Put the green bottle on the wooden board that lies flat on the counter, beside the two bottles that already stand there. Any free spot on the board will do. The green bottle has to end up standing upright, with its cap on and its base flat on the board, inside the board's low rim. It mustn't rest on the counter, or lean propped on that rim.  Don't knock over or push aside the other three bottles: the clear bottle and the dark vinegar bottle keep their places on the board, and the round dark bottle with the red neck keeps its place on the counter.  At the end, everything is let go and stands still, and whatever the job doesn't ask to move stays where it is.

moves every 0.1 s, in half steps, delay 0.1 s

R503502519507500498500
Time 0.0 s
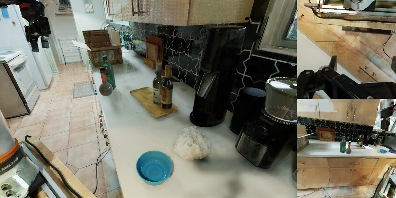C530 R398528398506593465417524550088e353471312

R506506539512500493500
R508510567522500489500
R508514583527502487500
R507518593531502486500
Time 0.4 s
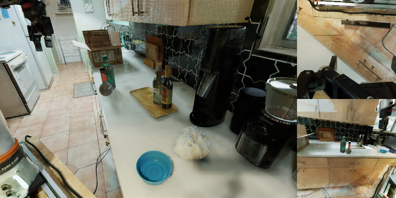C530 R400528403509595471417524551088e353471312

R505518595531502486500
R505520595533502486500
R505520595533502486500
R505520595533504486500
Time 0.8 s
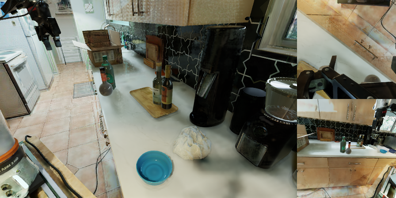C530 R402530417517598486419522554088e353470313

R505520595533504486500
R507520595533504486500
R509520594533502486500
R514520593531502484500
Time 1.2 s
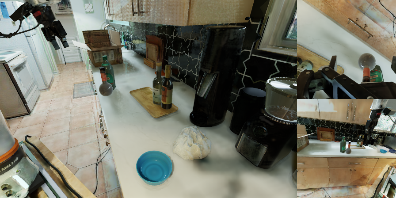C530 R403532432524597502420518558088e353470315

R519520590531504484500
R523520589532504482500
R527520589530504481500
R529520589531504479500
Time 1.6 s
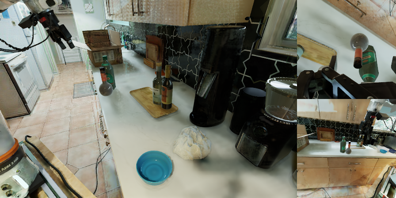C530 R404535446530594519421513560088e353469317

R531520590531504479500
R531520590531504479500
R531520590530504481500
R531522590530502481500
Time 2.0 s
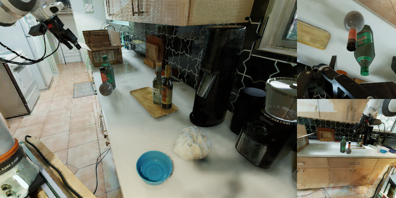C530 R407538460538586533423510563088e352468323

R531522590530502481500
R534524588532502482500
R534526588532502482500
R527520561522502487500
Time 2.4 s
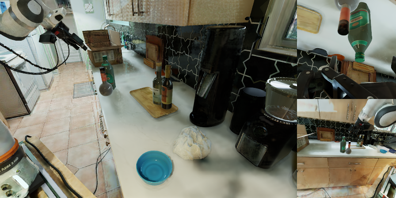C530 R410541473545576546424506564088e352467332

R526520557520502489500
R525516553520502489500
R524512554520502489500
R520508541515502492500
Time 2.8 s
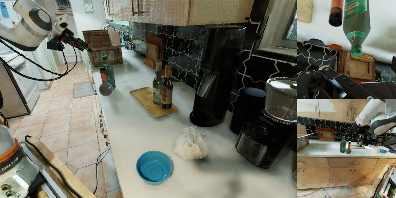C530 R413544481549569554424503565088e350468341

R520504534512502493500
R518500534512502493500
R518498534513502491500
R519496530511502491500
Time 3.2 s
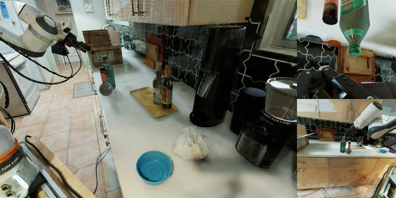C530 R415547485550565558424501565088e348469348

R520494524511502491500
R519492522509502490500
R519492522509502490500
R517492521509502490500
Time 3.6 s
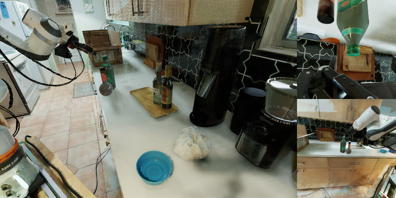C530 R416549488550562560424499565088e346471353

R514488518507502490500
R513486514507502491500
R509484511505502491500
R507484510504502493500
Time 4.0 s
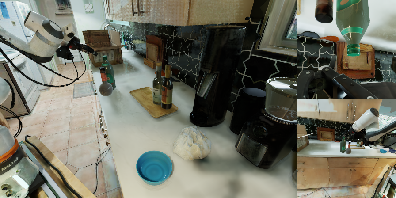C530 R417550490551560561424498565088e345472355

R508484508504502493500
R508484508504502493500
R508486508502502492500
R505490505
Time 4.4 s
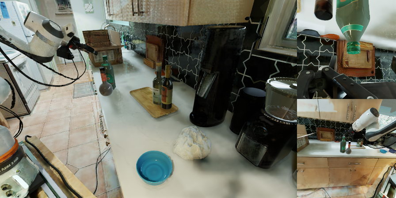C530 R418549490552559562424499565088e343473356

R501494502
hold
hold
hold
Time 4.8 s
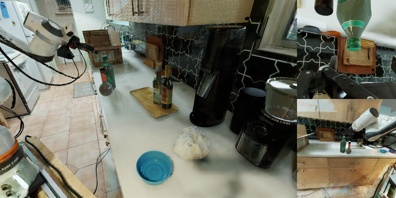C530 R418548491554557562425501566088e341474357

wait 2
R514510508
R529518516
R540530528
R546536538
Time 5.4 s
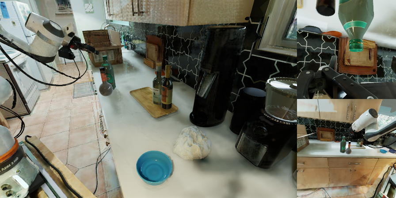C530 R420549491555557561425501566088e342475359

R545538546
R542536551
R534530551
R528524549
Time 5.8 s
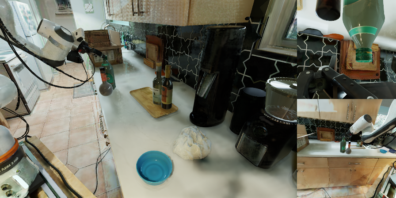C530 R427556495555558560426502567088e344477368

R519514543504498501460
R515506537504498501460
R507496529504498499460
R502490523504498499460
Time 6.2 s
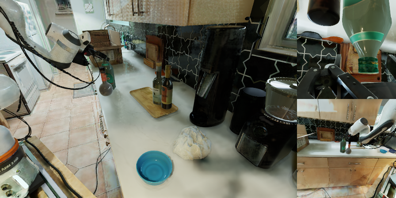C530 R432561500554559560425501567071e349479376

R497486518506498500460
R496484515506498500460
R496484513504498499460
R499486510502498499462
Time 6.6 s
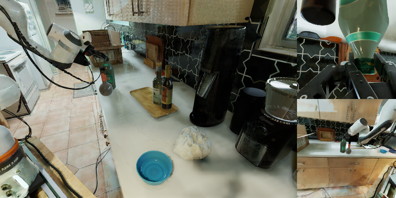C530 R432561502553559561425500566037e349480377

R502488509502498499464
R502490507502500499465
R500472508502500499466
R500454508502500499467
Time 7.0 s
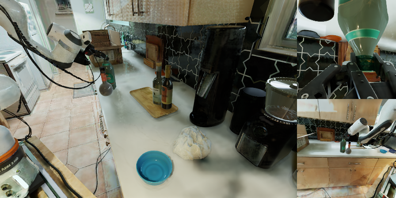C530 R432561502554558561425500566032e349480377

R500428516502500499468
R499402525
R499404525
R499416520
